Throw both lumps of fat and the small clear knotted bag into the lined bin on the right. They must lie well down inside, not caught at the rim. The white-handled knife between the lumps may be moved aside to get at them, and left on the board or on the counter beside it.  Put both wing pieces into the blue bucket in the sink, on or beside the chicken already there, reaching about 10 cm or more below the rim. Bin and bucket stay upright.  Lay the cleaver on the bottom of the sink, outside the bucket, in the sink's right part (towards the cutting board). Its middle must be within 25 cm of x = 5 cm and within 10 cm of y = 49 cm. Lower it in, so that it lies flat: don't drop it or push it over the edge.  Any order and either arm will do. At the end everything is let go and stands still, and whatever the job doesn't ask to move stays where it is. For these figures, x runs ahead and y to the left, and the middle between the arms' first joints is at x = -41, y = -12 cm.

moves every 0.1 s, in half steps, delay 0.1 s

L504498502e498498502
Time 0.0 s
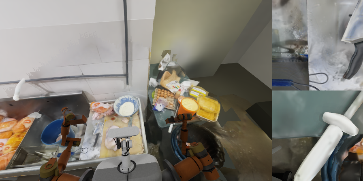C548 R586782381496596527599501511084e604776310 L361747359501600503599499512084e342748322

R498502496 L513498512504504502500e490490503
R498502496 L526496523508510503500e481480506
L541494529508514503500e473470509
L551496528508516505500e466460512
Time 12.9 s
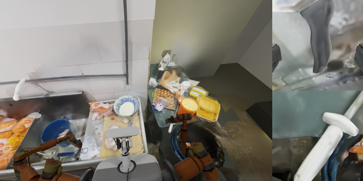C548 R586782381496596527599500511084e604776310 L328827331493598483593500462062e291714284

L503392512
L511400529504506502500
L521406549508514505500
L529416562511520507500
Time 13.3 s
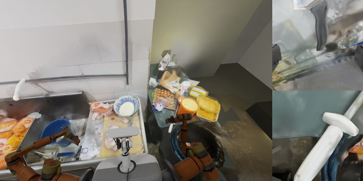C548 R586782381496596527599500511084e604776310 L330805336491598485592503460062e289707284

L534422570511524509500
L538424575511526509495
L540424573513526508495
L537430569511524507500
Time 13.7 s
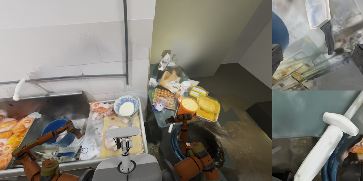C548 R586782381496596527599500511084e604776310 L337788350482598496582512444059e293710292

L535434564509522507500
L525456545508514505500
L515472528506508503500
L507488513
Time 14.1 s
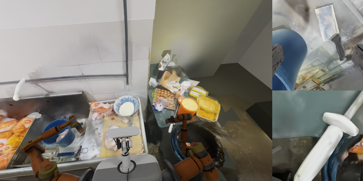C548 R586782381496596527599500511084e604776310 L343776362478597505573520435058e297712301

L502496502e504510500
Le502510498
hold
hold
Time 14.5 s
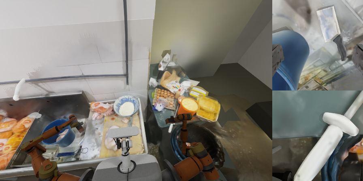C548 R586782381496596527599500511084e604776310 L344775363478597506572521434058e299713303

hold
L526506523502510496500e512504517
L590514577509530491500e540510559
L661514627520552486500e573510601
L701498647526564487500e593498619
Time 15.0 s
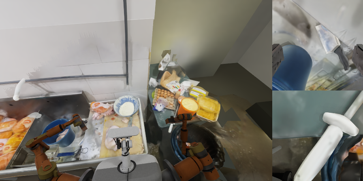C548 R586782381496596527599500511084e604776310 L357777374484598514562521424058e304714310

L691482630525560493500e594484611
L632480583519540496500e566482572
L553488532506514499500e527492527
L509496507
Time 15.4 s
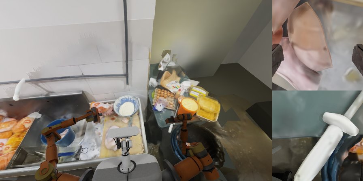C548 R586782381496596527599500511084e604776310 L389775397497595532533531411058e319712329

hold
hold
hold
L498506502
L498514504
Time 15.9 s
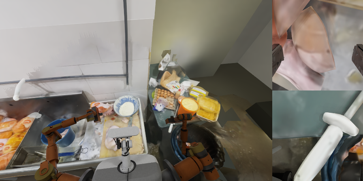C548 R586782381496596527599500511084e604776310 L389775397497595532533531411058e320712330

L497518506498500498500
L497518506
L498518504
L498518504
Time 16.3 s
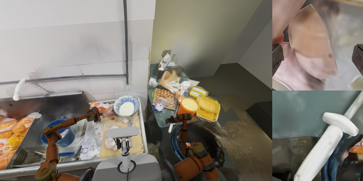C548 R586782381496596527599500511084e604776310 L389778398498595531533530411058e320713329

L499518506
L499518506
L500510504
L500508502
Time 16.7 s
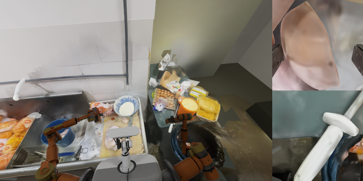C548 R586782381496596527599500511084e604776310 L389782399498595531533530411058e321714329

L500510502
L500512504
L500512504
L500510504
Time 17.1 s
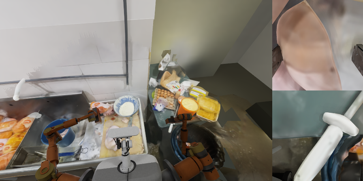C548 R586782381496596527599500511084e604776310 L389783400498595531533530410058e321715329

L500500500
L500500500
L500502500
L500498500
L498498498
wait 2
L503498490
L506498483
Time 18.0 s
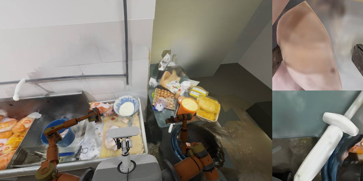C548 R586782381496596527599500511084e604776310 L389783400498595531533530411058e321715329

L506498483
L504498482
L504500486
L503500488
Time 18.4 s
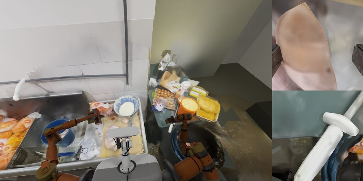C548 R586782381496596527599500511084e604776310 L390783396498595531533530411058e320715328

L503500488
L503500488
L503500490
L503500492
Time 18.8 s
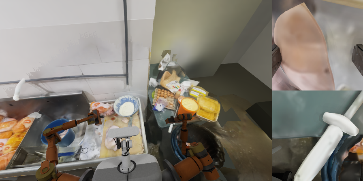C548 R586782381496596527599500511084e604776310 L391783394498595531533530411058e320715328

L503500492
L503500492
L503500492
L501500494
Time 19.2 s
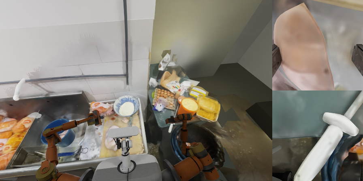C548 R586782381496596527599500511084e604776310 L391783392498595531533530411058e320715327

L498496500489500495500
L497494506475500491500
L499490508473500491500
L501486508473500489500
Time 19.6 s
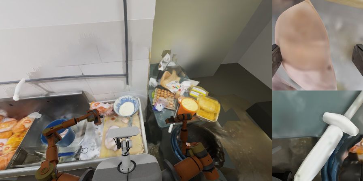C548 R586782381496596527599500511084e604776310 L390783392502598520534518408058e320714329

L500492504485500494500
L502496502
hold
hold
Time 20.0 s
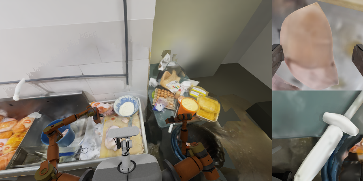C548 R586782381496596527599500511084e604776310 L390781393505599510534508406058e322712331

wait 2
L492500503500490498500
L485502504498482498500
L483502504496482498500
L487502505498484498500
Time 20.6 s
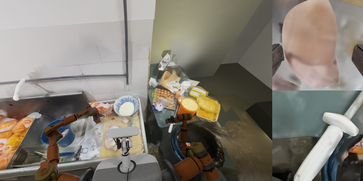C548 R586782381496596527599500511084e604776310 L389782393506599510542506409058e321712331

L496506504500492500500
L500510502
L500512500
L500510500
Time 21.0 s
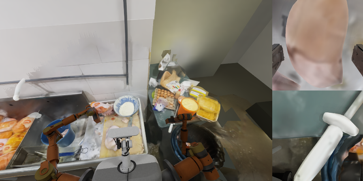C548 R586782381496596527599500511084e604776310 L388783393506599509547505412058e321713330

L500510500
L500508500
L502508500
L502508502
